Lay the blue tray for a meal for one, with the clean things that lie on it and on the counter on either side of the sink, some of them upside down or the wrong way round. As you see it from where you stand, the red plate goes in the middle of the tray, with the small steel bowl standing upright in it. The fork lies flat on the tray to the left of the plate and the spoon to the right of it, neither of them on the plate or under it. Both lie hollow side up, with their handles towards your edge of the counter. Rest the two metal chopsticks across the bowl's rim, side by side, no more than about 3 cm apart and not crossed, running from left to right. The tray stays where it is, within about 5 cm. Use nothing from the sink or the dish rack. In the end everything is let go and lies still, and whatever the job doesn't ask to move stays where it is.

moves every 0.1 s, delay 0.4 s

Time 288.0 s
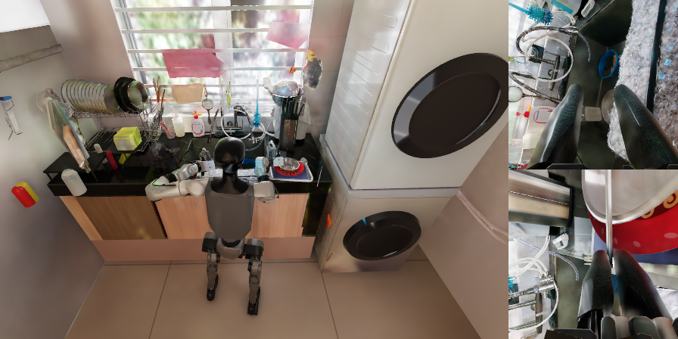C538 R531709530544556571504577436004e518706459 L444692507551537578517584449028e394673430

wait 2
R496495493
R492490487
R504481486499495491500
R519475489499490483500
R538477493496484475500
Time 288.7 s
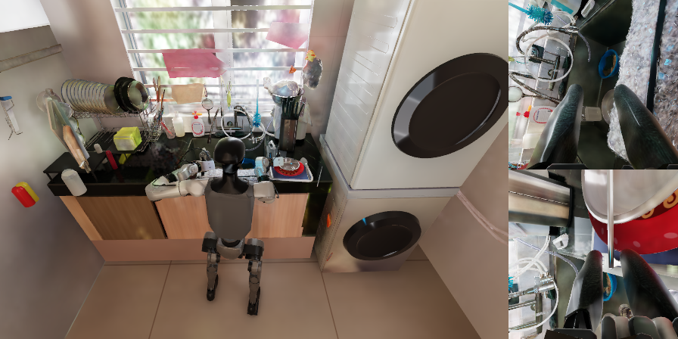C538 R531709530544556571504577436015e519706459 L444692507551537578517584449028e394673430

R543482497493480473500e547490482
R551489497489479472500e549484478
R553494495486479473500
R557502490483480475500
R558509486480481478500
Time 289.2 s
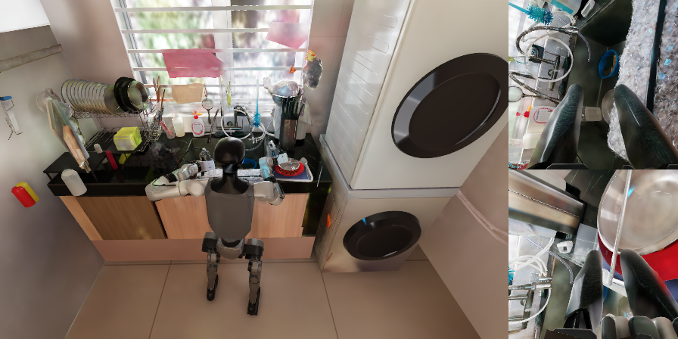C538 R542700525548545575534569436015e531704453 L444692507551537578517584449028e394673430

R556517478477481483500
R555520473475482487500
R550523464474483492500
R546524459474484495500e512468485
R539525451474485500500e509471486
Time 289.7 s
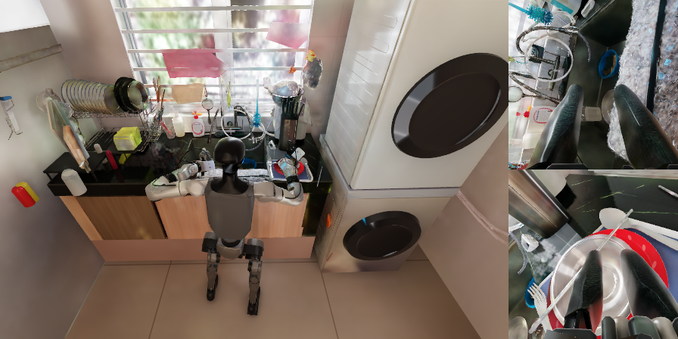C538 R567700521544547577575528440015e550692443 L444692507551537578517584449028e394673430

R535523446474486503500
R528516449479490505500
R520512457484493506500
R511504476492497504500
R508497488
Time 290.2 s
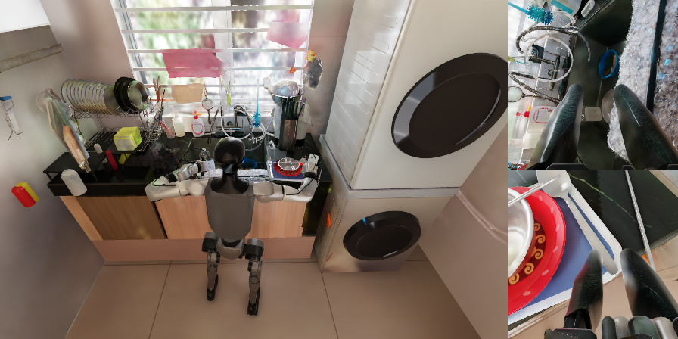C538 R585711505528572563591501458015e557679436 L444692507551537578517584449028e394673430

R505494497
R506492499
R506492499502502499500
R506492499502502499500
R505493500
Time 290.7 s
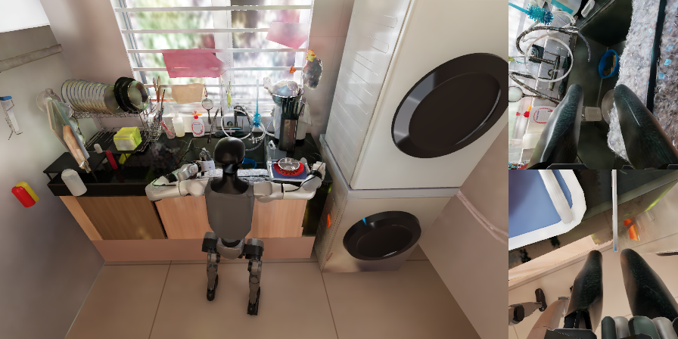C538 R588716495519582553594500466015e557673434 L444692507551537578517584449028e394673430

R502496501
R502498500
R501498501
hold
hold
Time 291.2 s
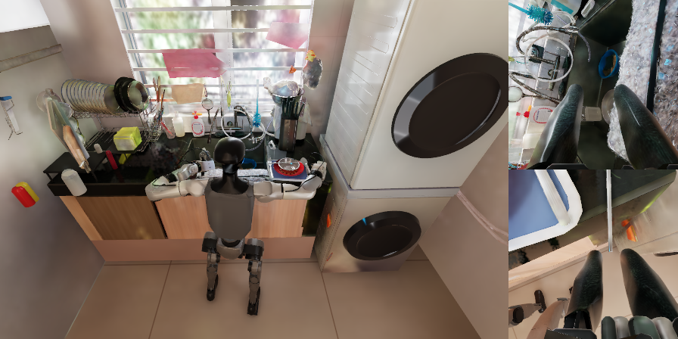C538 R589715495521582554593500465015e557673433 L444692507551537578517584449028e394673430

hold
hold
R501510506495500502500
R504519512490501504500
R506529506488502503500
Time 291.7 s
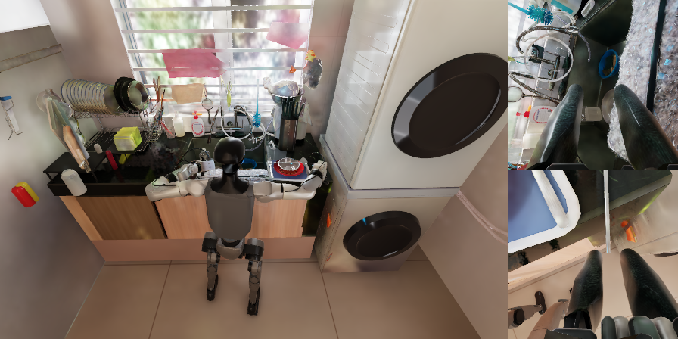C538 R590714495521581554593500464015e557673436 L444692507551537578517584449028e394673430

R509535491487502500500
R507524489492501499500
R503511496497500499500
R501503499499499499485
R499502501499499499485
R498502500499499499495
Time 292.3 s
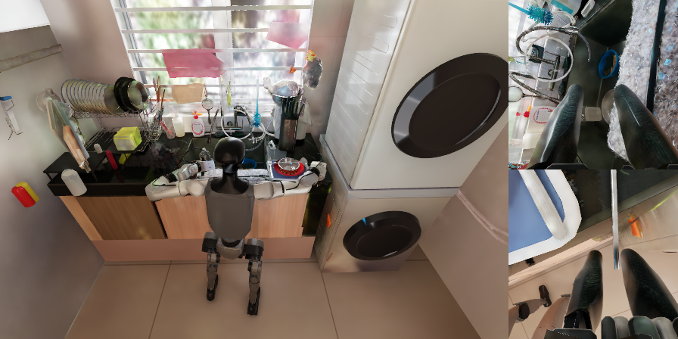C538 R591722499517587547593501463015e555675444 L444692507551537578517584449028e394673430

R499502500
R498502500
R499502499
R498495500501500500497
R498488501504501500497
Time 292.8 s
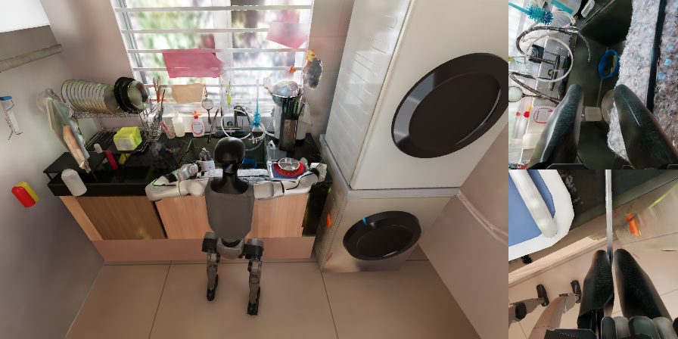C538 R591723499518587546593500464004e555676445 L444692507551537578517584449028e394673430

R497482504511503500497
R496478509518504499497
R494475514521504499497
R493471519523503499497
R496475516517502499497
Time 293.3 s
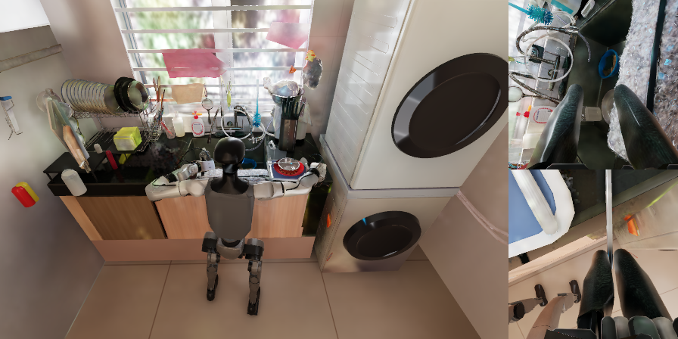C538 R591721498520586547593500462004e555676441 L444692507551537578517584449028e394673430

R498481512510501499497
R500486508506500500497
R501491504
R501493502
R502494502
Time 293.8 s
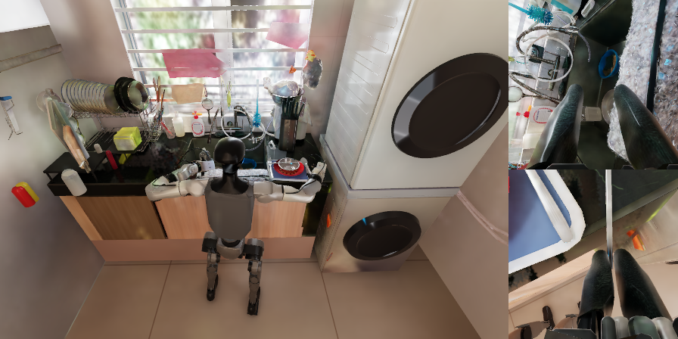C538 R589716500523574563591507459004e557677433 L444692507551537578517584449028e394673430

R502495502
R501498501
R500498500
hold
hold
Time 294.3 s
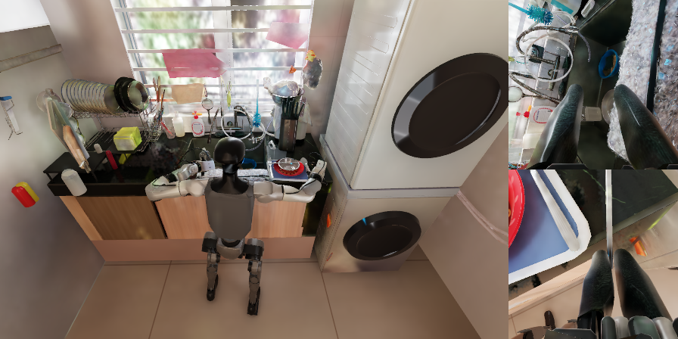C538 R589714501523573564591507459004e557677433 L444692507551537578517584449028e394673430

hold
hold
R491495507506502500497
R482489514513503501497
R467479526523508505497
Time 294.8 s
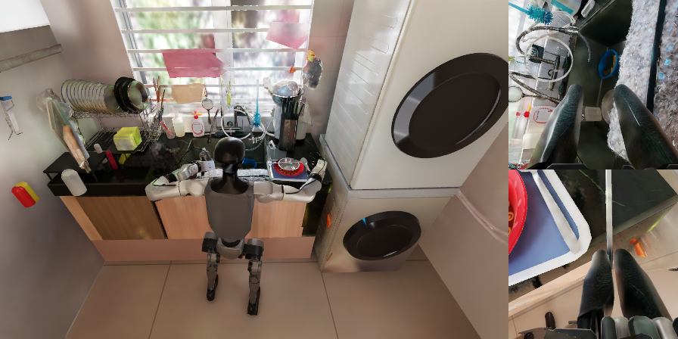C538 R589714501523572565591508459004e557678432 L444692507551537578517584449028e394673430

R459470535529512508497
R454467537529517512497
R455467533526520514497
R453474528522521517497e472548527
R453478526519521518497e464546534
R453483522515522519497
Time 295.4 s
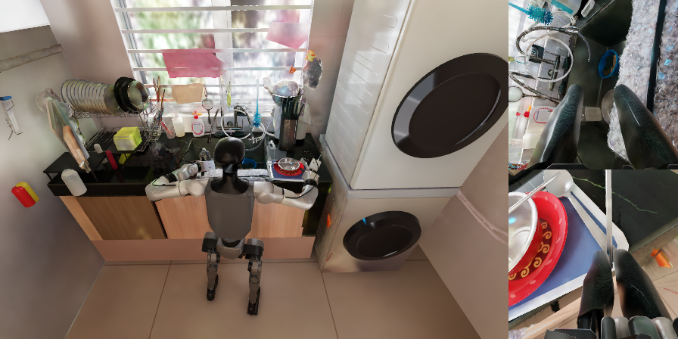C538 R579710508528558577585523452004e555686430 L444692507551537578517584449028e394673430

R454486519512522518497
R448493516509521521497
R446496514508520522497
R444500511505519523497
R444503509502517523497
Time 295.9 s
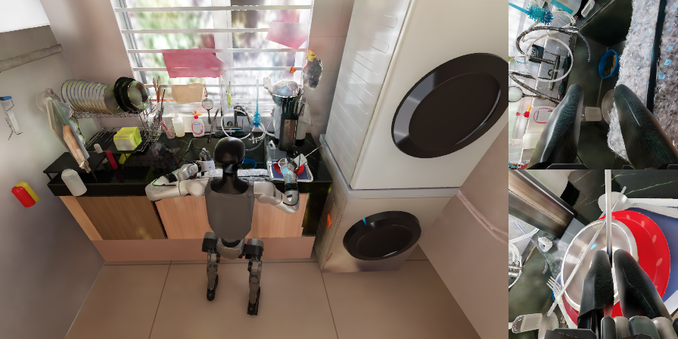C538 R556702520540544580549563440004e539704443 L444692507551537578517584449028e394673430

R461509507501511515497
R477514506501505506497
R489509504
R488501504e488501500
R489495503502497498497e490500501
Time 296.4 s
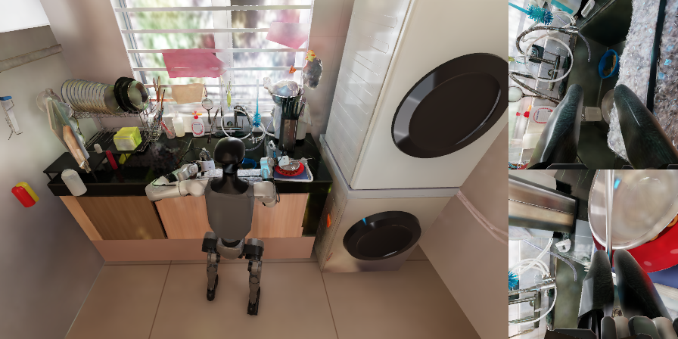C538 R534705524543557570505576436004e519709455 L444692507551537578517584449028e394673430

R490494503501497498497
R492493502502498497497
R490493503502497498497
R491494502502497498497
R494495502
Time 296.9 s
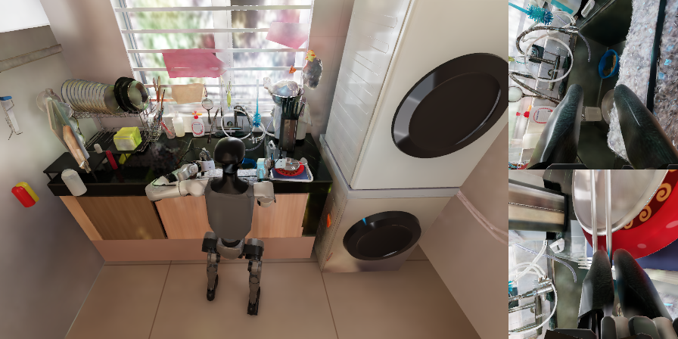C538 R534709524544558569502576435004e514709455 L444692507551537578517584449028e394673430

R496497502
R498499501
hold
hold
hold
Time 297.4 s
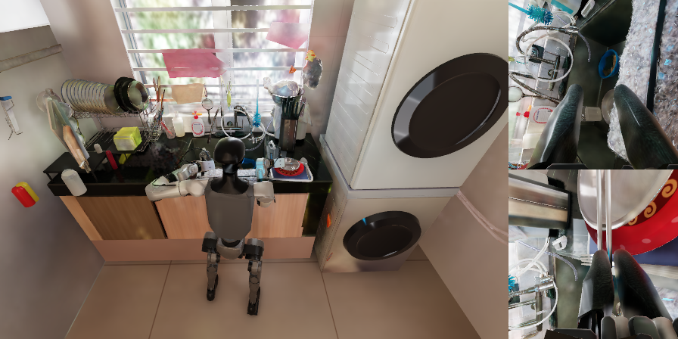C538 R532708525544556570504577436004e513709455 L444692507551537578517584449028e394673430

R500501501
R500504501
R500505501500501500497
R500506501
R501505500
R502504499
R501503498499501500514
R501503498499501500512
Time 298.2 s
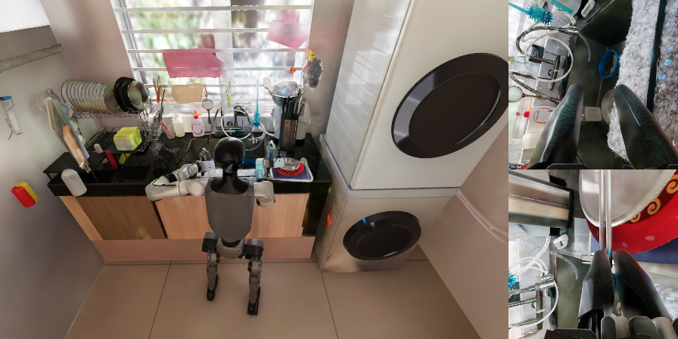C538 R531708525544555571505577437004e513709455 L444692507551537578517584449028e394673430

R501503498499501500509
R501503499
R501503499
R501502499
R496496492
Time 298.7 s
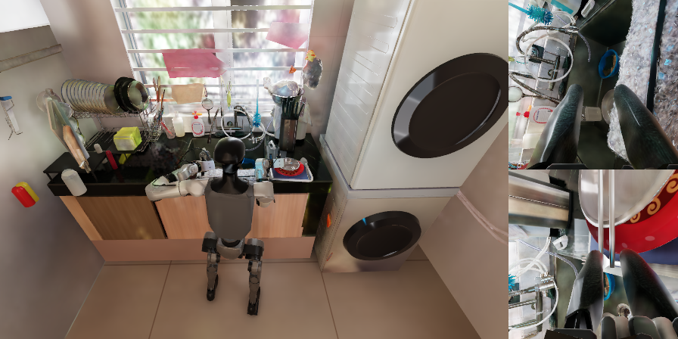C538 R531709526545555571505577437015e512709455 L444692507551537578517584449028e394673430

R492490486
R497482484501493493500
R504477486501485485500e515507487
R511478489501478479500e528506483
R512480493501475478500
